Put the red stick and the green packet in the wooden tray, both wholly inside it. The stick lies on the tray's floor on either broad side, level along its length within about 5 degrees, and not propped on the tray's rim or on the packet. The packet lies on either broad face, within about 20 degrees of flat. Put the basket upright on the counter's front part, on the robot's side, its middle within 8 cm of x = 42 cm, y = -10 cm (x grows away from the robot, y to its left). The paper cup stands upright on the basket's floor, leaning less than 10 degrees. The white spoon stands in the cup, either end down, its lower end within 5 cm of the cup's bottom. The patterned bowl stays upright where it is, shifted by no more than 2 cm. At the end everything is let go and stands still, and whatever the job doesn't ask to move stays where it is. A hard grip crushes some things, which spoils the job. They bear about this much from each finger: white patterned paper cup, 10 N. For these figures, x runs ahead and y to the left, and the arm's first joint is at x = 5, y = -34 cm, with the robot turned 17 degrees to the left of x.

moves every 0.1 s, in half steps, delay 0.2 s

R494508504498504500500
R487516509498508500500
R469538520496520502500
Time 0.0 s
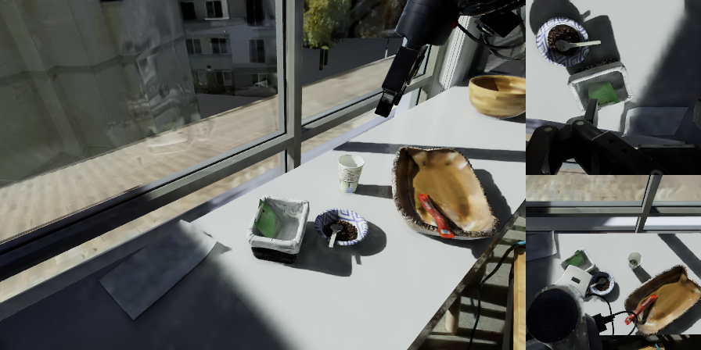C534 R550553373474597500450487414088e669489310

R454558529492530505500
R459552525492526503500
R454558529492528503500
R450560535492532503500
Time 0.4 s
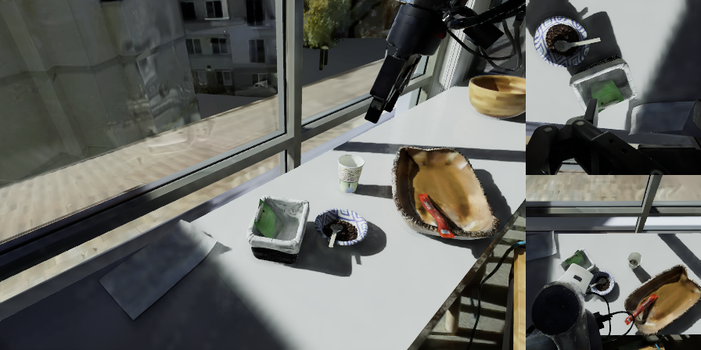C534 R547558375473596501443484419088e666488312

R446562537492536505500
R442570540490538503500
R440572540490540503500
R440570540490540503500
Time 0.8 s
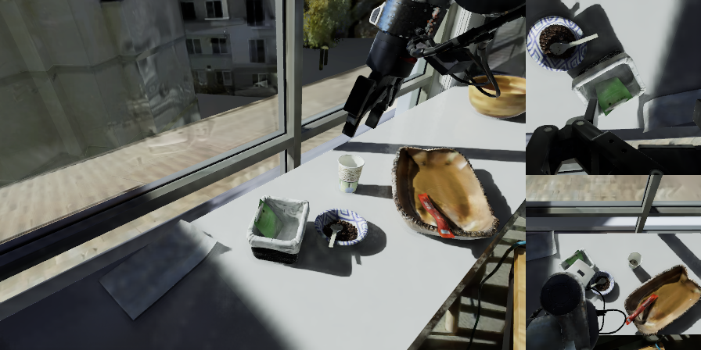C534 R541566379472596501434481427088e660486315

R439570542490540505500
R437568542490540505500
R437566542490538505500
R435566544490540503500
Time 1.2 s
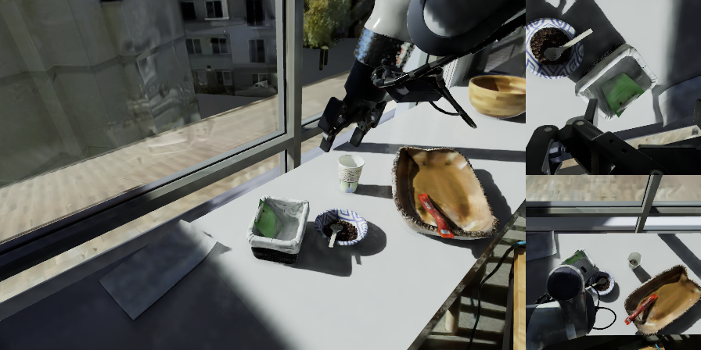C534 R533578384470595502421477444088e649485321

R431566544488540505500
R431564544488538505500
R429568547488538505500
R429568547490540505500
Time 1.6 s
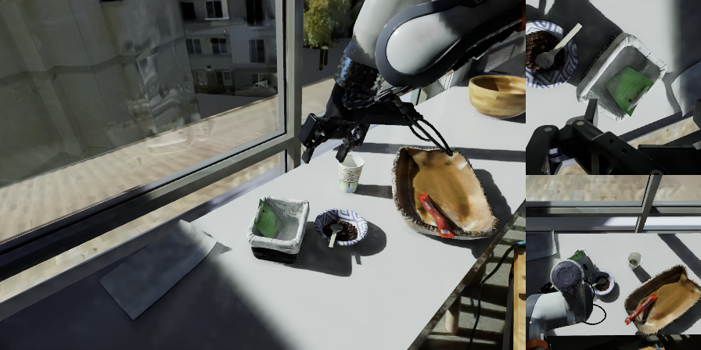C534 R526589389469595504412473461088e639485327

R431568544490540505500
R429570545488540505500
R429570547488540505500
R429568547490538505500
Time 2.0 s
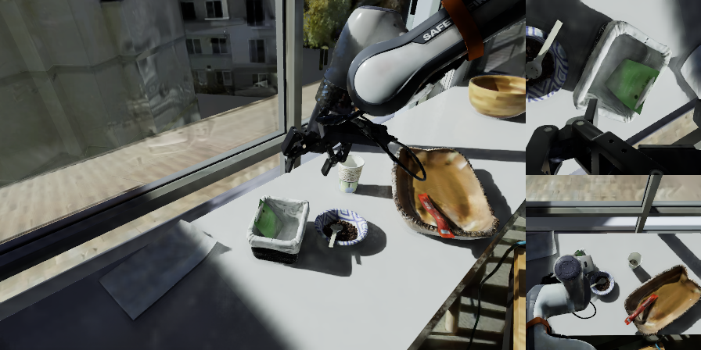C534 R518599394468595505407470480088e628488334

R427570547490538505500
R427570545490538505500
R427570543490538505500
R429572543492534505500
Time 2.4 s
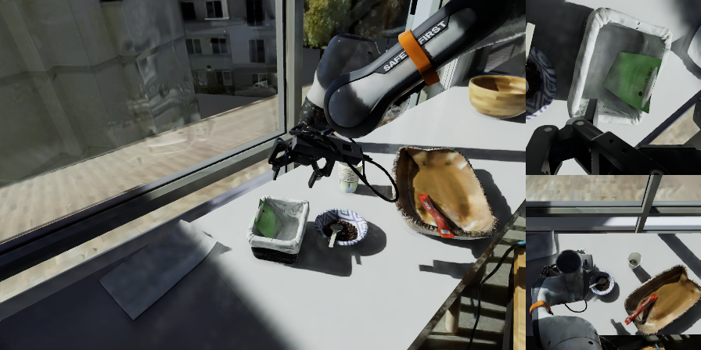C534 R510610400468594507405468499088e618493341

R429576543492532505500
R436572540494528502500
R442566538496522502500
R450558533498516502500
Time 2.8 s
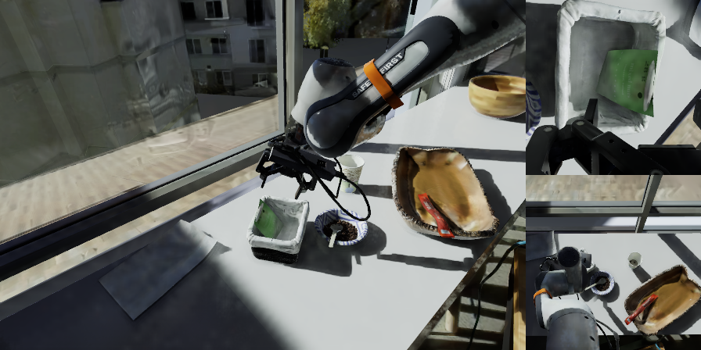C534 R502620405467594508407467516088e608499347

R456548529498510502500
R463538524500508502500
R469530520500508502500
R473524518500506502500
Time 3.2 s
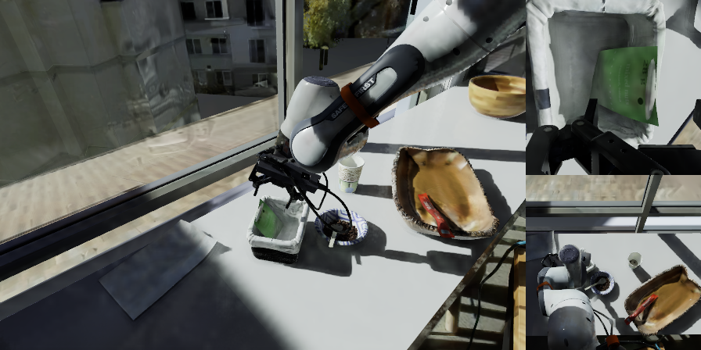C534 R497629408468594508408467523088e601506351

R475520514
R477518514
R479516513
R479518513
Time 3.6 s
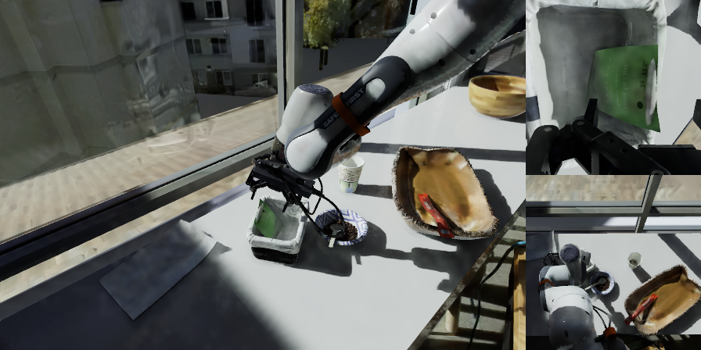C534 R495633409468594508409467524088e598509353

R481516513
R483510511
R485506509
R487502509
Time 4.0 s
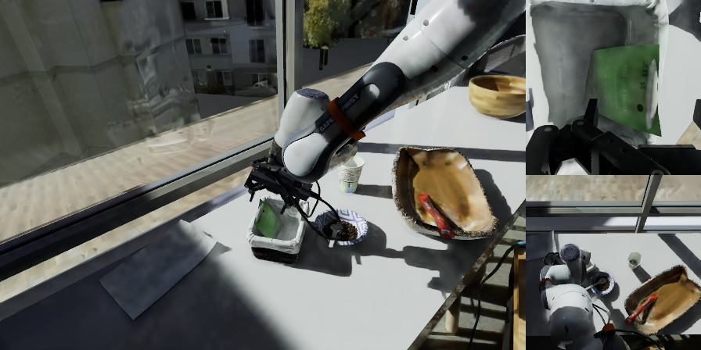C534 R494636410468594509409467524088e596511354

R488500507
R488498507
R490500507
R492500505
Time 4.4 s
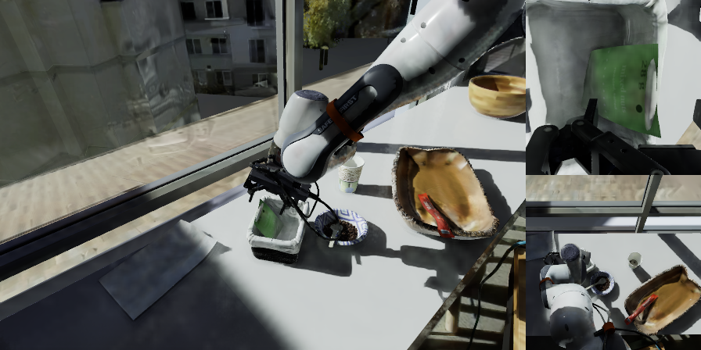C534 R493636410468594509409467524088e596512354

R496502502
hold
hold
hold
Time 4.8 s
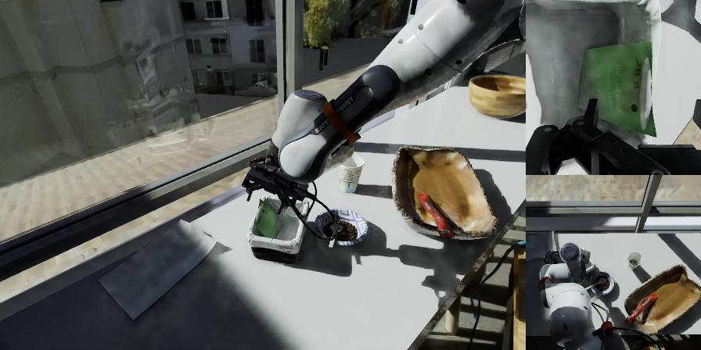C534 R492636411467594509409466525088e595512354

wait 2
R502506500
R502514500
R502532502
R502550504
R502566504
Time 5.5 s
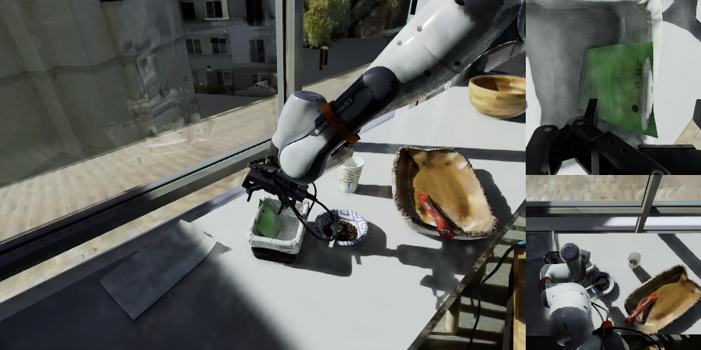C534 R492637411467594509409466525088e594513354

R498574506
R496568506
R492560505
R490542503500494502500
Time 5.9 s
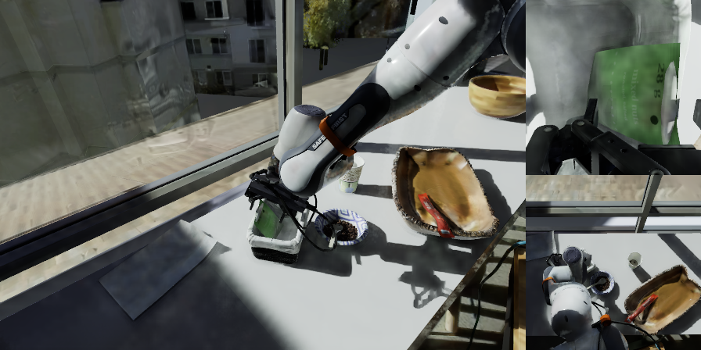C534 R493645411468594510410467527088e592516356

R490528503498494504500
R486512501498494504500
R484500503498494504500
R478492505498494502500
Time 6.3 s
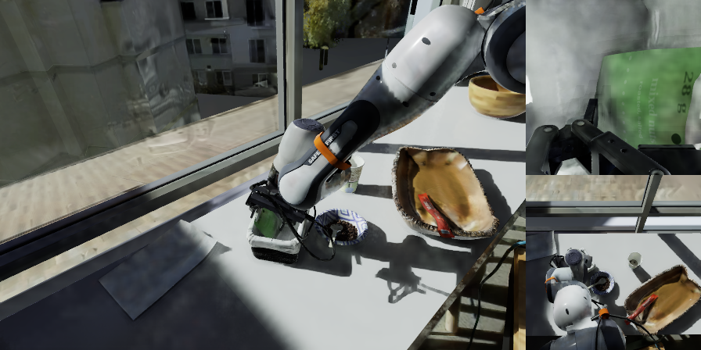C534 R493653412468594510410467527088e589522357

R472488506
R464486506
R458484507498494500500
R458484505496494498500
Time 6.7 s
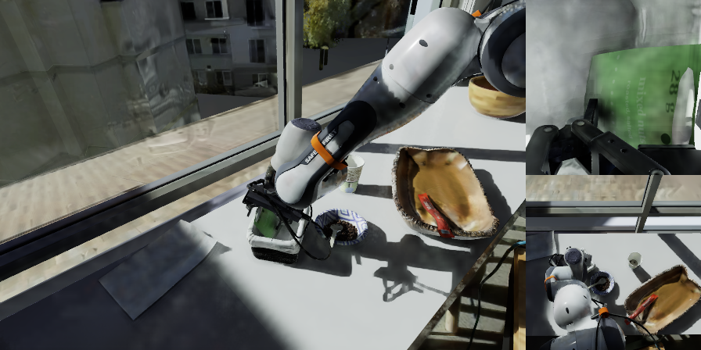C534 R490652413467594511410465527088e588523358

R462486504498496496500
R472490506
R478492505
R492490505497498492500
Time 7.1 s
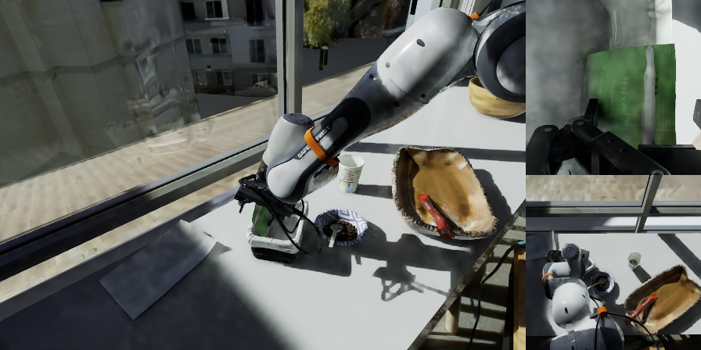C534 R485650414466593510410464526088e587524358

R502486504495498490500
R514474505493498482500
R523462509492498474500
R535454510490498465500
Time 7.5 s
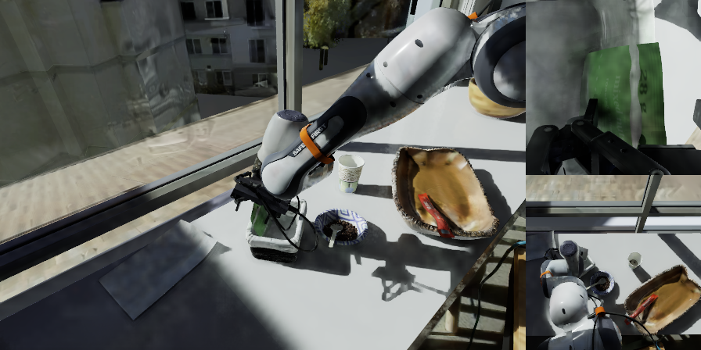C534 R482648415467594509410466526088e586525357

R545448511489498457500
R547452511489498457500
R545460513491500458500
R539472512494500466500
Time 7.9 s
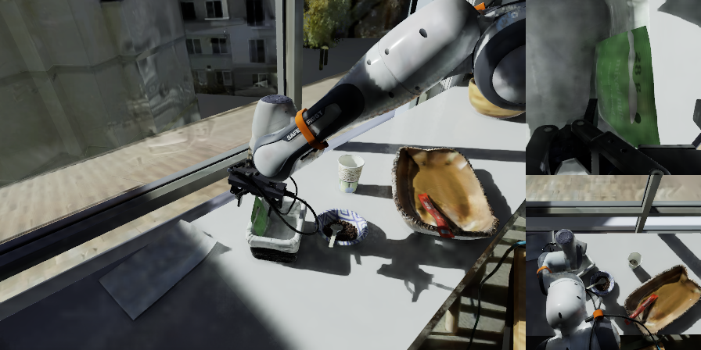C534 R486643416482598504405481527088e586525356

R531486512496500474500
R523498511497500482460
R521504509499500486460
R524504506499498488460
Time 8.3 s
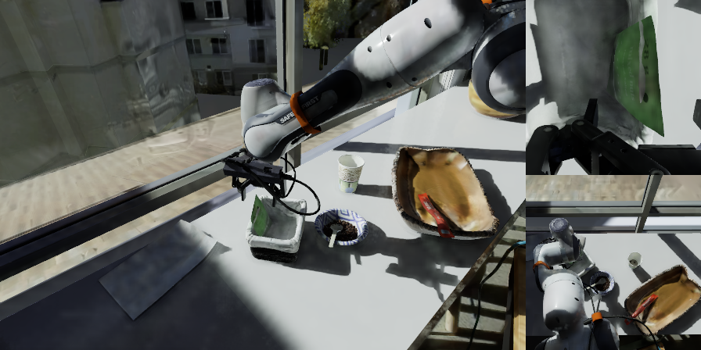C534 R489637416495600500404495527087e585525355

R530502504501498490460
R534498502501498492460
R540496499499498492460
R542494497499498492460
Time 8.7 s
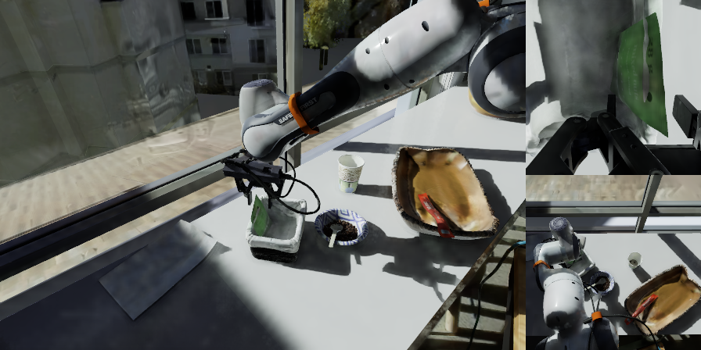C534 R490638417497600500404497527052e585526356

R542492495499498492463
R538488496500498494472
R534488496502498494481
R530488496502498494490
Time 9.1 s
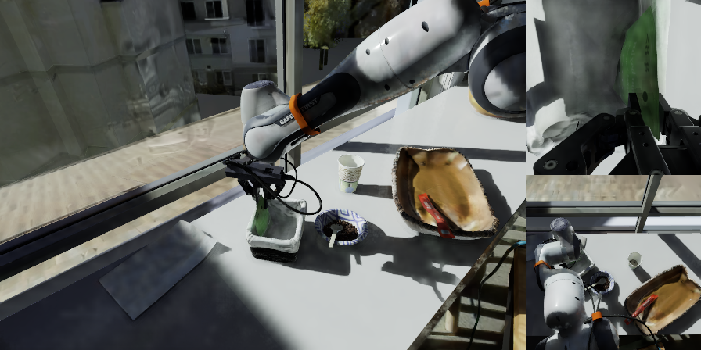C534 R492639417497600500404498527019e585526356

R526492498502498496495
R526494498
R524494498
R518492499
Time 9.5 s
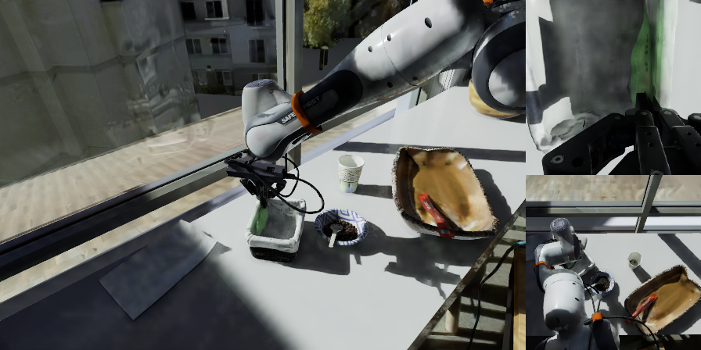C534 R493638417498600500404499527004e585524355

R510490499
R502474500
R498458502
R498426502
